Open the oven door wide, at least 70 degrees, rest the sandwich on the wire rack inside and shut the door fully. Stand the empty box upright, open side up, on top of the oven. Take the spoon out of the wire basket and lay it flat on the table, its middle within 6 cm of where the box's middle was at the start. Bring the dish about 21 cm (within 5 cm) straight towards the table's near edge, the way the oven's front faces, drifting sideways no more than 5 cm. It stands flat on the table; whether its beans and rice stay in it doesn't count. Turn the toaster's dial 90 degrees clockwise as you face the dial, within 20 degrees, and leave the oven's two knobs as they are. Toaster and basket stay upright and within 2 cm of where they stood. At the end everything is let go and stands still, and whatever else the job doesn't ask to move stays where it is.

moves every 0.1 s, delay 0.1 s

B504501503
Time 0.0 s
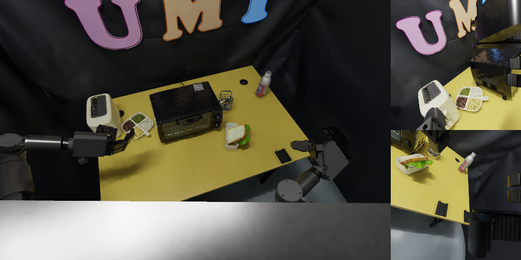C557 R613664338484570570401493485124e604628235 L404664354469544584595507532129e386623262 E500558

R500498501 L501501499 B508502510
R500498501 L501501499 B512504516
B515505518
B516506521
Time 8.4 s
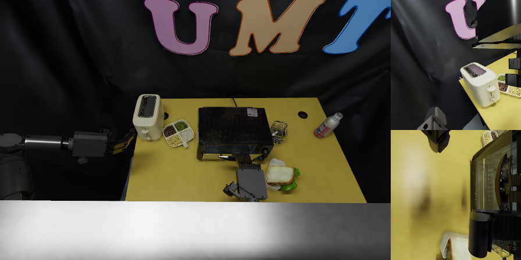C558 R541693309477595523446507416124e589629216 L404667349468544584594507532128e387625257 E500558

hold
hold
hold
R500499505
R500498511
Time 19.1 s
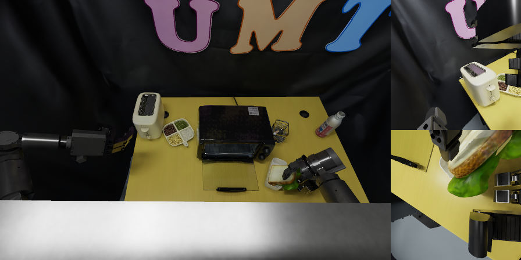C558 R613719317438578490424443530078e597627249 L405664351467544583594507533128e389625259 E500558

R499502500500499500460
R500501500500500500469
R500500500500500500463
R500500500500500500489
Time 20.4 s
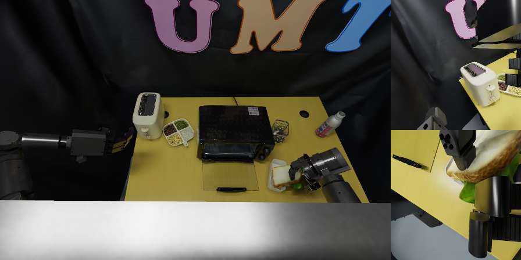C558 R613714316438578490423443529001e597628246 L405664351467544583594507533128e389625259 E500558

R504488499
R504488498
R504488498
R504488499
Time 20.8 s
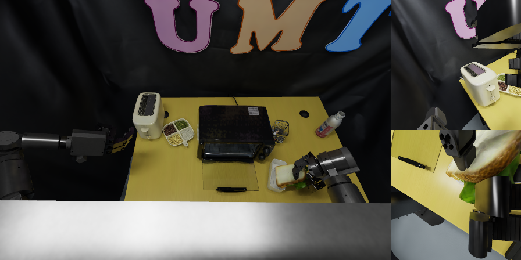C558 R615708316438578490423443529001e598628244 L405664351467544583594507533128e389625259 E500558

R503488499
R503488498
R504488498
R504488498
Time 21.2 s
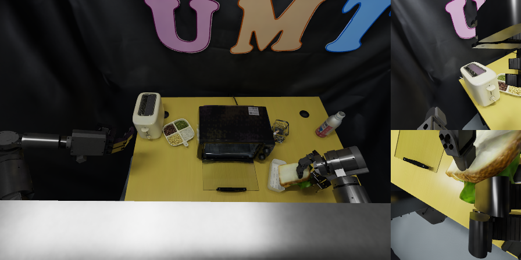C558 R617703315438578490423443529001e598628242 L405664351467544583594507533128e389625259 E500558

R502493499
hold
hold
hold
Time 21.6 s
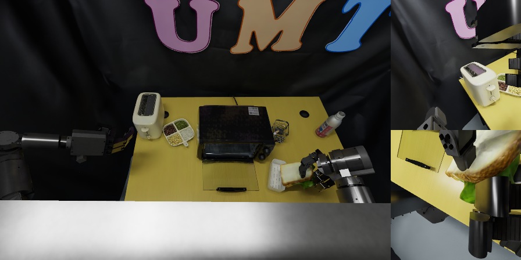C558 R617700315438578490423443529000e598628241 L405664351467544583594507533128e389625259 E500558

R496502501e499501500
R484504501502502501500e497501498
R470505501504503503500e495502494
R458506500506503504500e493502492
R449506499507504505500e491502490
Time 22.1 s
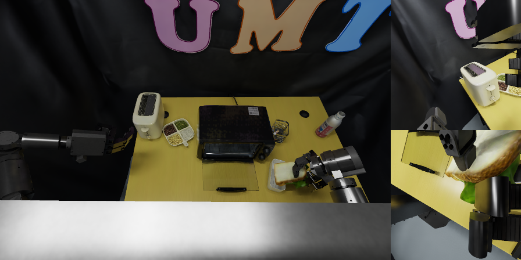C558 R608702315435576496426439529000e597628240 L405664351467544583594507533128e389625259 E500558

R443504496507505507500e490502490
R440501495508506507500e489501490
R441498494508506507500e489501490
R446496493507505507500e490501490
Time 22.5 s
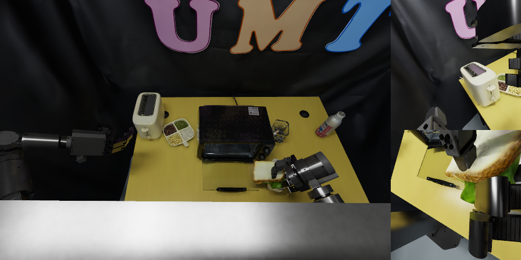C558 R583702314428569511436428527000e593629236 L405664351467544583594507533128e389625259 E500558

R455495492506505507500e491500491
R466495494505504505500e493500492
R480497496503502503500e496500496
R493499498e499501498
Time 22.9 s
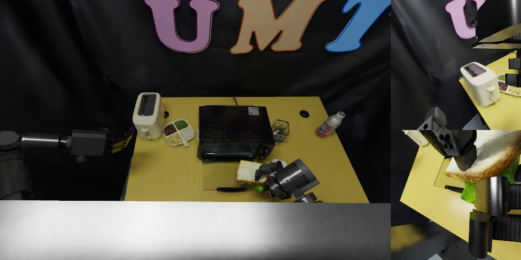C558 R565700312424561522444421525000e589629233 L405663351467544583594507533128e389625259 E500558

hold
hold
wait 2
R500501501501501501500e501501500
R497502504502503502500e503501501
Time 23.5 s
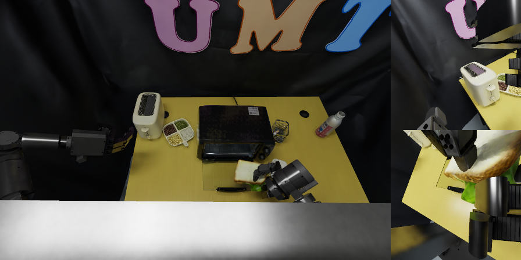C558 R564700311423560523445420524000e589629233 L405663351467544583594507533128e389625259 E500558

R494503506504505505500e506502504
R492504508505508507500e510502504
R493506507505510508500e510502506
R493507508506511509500e512502505
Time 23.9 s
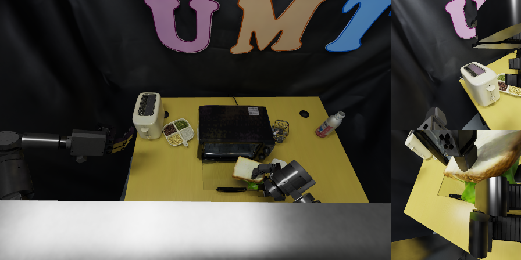C558 R562701314422551535455414525000e592629234 L405663351467544583594507533128e389625259 E500558

R495507507506512509500e512502506
R497507506505512509500e512501506
R500507504503512508500e511501506
R502506503502510507500e510501505
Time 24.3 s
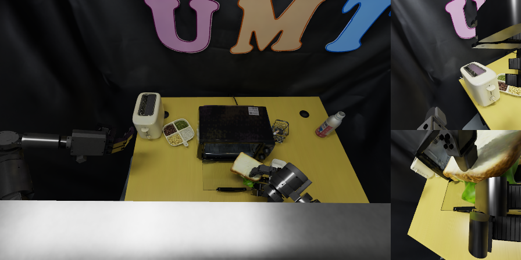C558 R560703317424537554472407524000e597630237 L405663351467544583594507533128e389625259 E500558

R502505502502508505500e508501503
R501504501501505503500e505501502
Re503501500
hold
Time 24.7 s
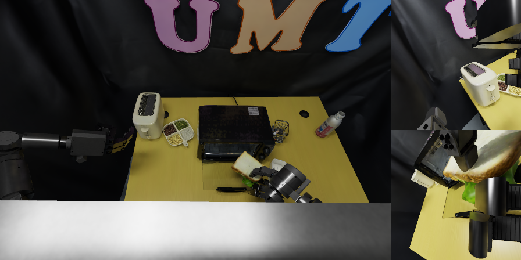C558 R560705318428531562480405525000e599630238 L405663351467544583594507533128e389625259 E500558

hold
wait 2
R498501505
R496501510
R495501512e484499501
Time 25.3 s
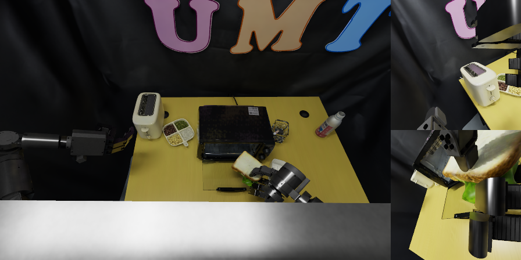C558 R560705319428531562480405525000e598630239 L405663351467544583594507533128e389625259 E500558

R495501512e481499499
R495501512
R495501512
R495501512
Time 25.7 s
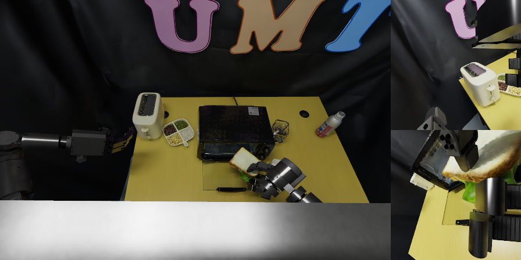C558 R558706325428531562480405525000e593629242 L405663351467544583594507533128e389625259 E500558

R495501512e487498505
R495501512e485497504
R494501512
R495501512
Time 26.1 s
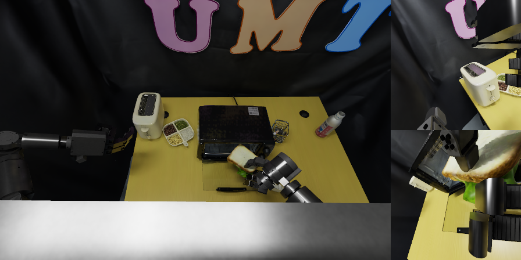C558 R556706330428531562481405525000e588628245 L405663351467544583594507533128e389625259 E500558

R495501512
R495501512
R495501512e489496508
R495501512e488496508
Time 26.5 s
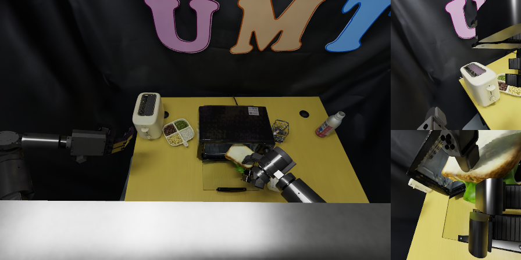C558 R554707335428531562480405525000e585626251 L405663351467544583594507533128e389625259 E500558

R495501512
R496502512
R495502512
R496503511
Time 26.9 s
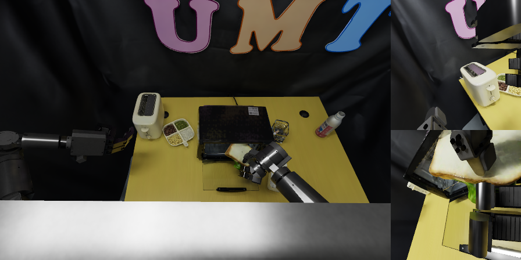C558 R552707339428531562480405525000e582624255 L405663351467544583594507533128e389625259 E500558

R497504510e491494509
R497505509e490494508
R496505509
R497505509
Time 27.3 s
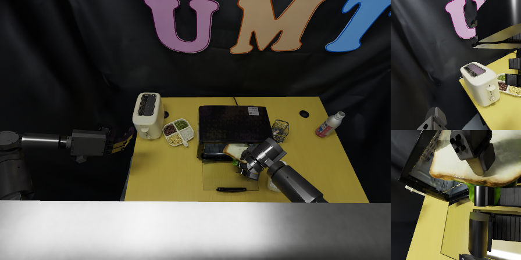C558 R550709344428531562480405525000e579621261 L405663351467544583594507533128e389625259 E500558

R498506508
R498506507
R498506508
R499503505501500500540
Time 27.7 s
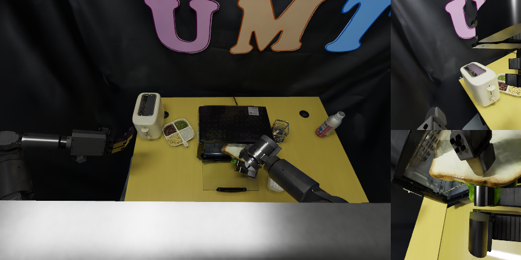C558 R549712347428531562480405525000e578618267 L405663351467544583594507533128e389625259 E500558

R500500502501500500540e496500497
R500501500500500500536
R500501500500500500520
R500500500500500500507
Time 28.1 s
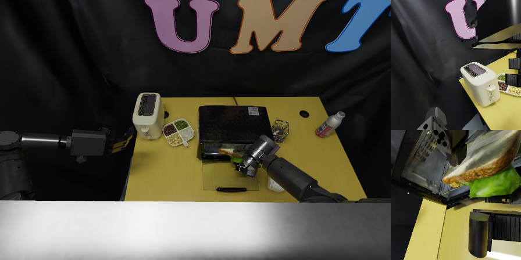C558 R549712348428531563481405524051e577617268 L405663351467544583594507533128e389625259 E500558

hold
hold
hold
R504500496
R509500492
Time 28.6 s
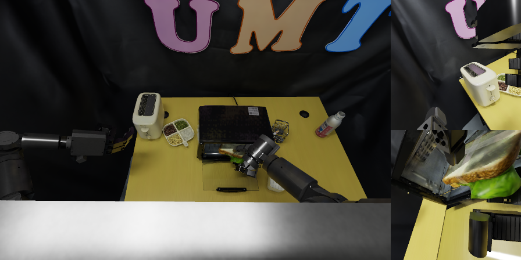C558 R549712348428531562481405524054e577617268 L405663351467544583594507533128e389625259 E500558

R510500491
R510500491
R510500491
R511500490
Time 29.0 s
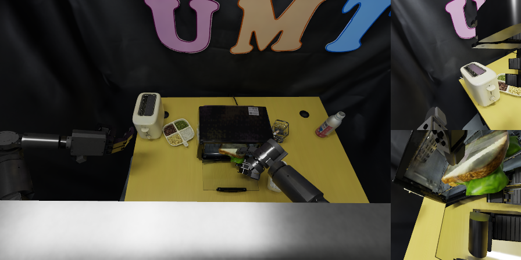C558 R553711344428530562481405524054e579621260 L405663351467544583594507533128e389625259 E500558

R510499490
R510498491
R510496491
R509495491
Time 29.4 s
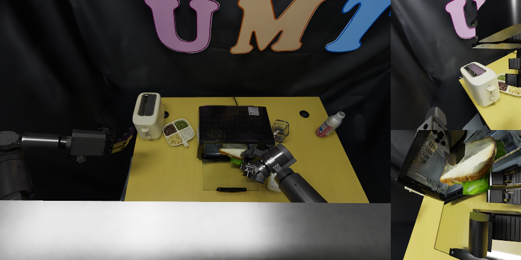C558 R558710340428530563481405524054e581624253 L405663351467544583594507533128e389625259 E500558

R509495492500500500506
R509494492500500500506
R507493492500500500508
R505493492500500501506
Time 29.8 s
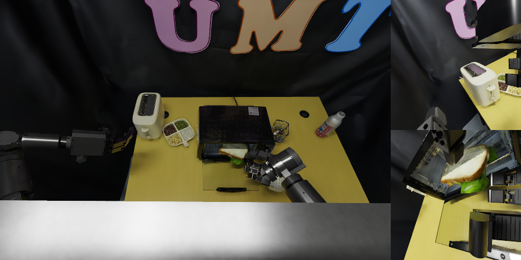C558 R561707337428530562481405524060e583626247 L405663351467544583594507533128e389625259 E500558

R500492492500500501509
R496491492499500501508e494500489
R493492494499499501510
R491492496499499502508
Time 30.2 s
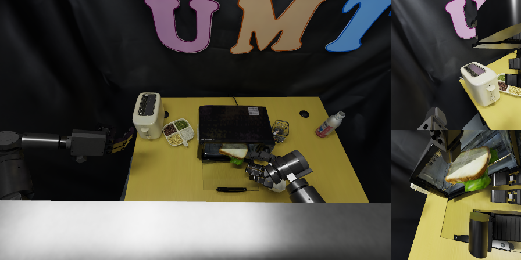C558 R561704334427530562482405524072e582627242 L405663351467544583594507533128e389625259 E500558

R491492495499499502510
R491492495500500501508
R491493495499500501510
R491493496499499502508
